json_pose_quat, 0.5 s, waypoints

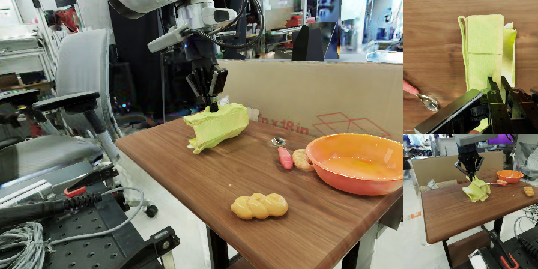R 596 101 86, -2 -15 -99, -4 99 -15, 9. Camera 273 -385 258, 47 80 -38, 83 -54 -12
{"arm": {"position": [0.596, 0.101, 0.086], "rotation": [0.009, 0.018, -0.997, 0.077], "gripper": 0.009}}

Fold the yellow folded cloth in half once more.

{"arm": {"position": [0.604, 0.099, 0.077], "rotation": [-0.001, 0.025, -0.996, 0.086], "gripper": 0.000}}
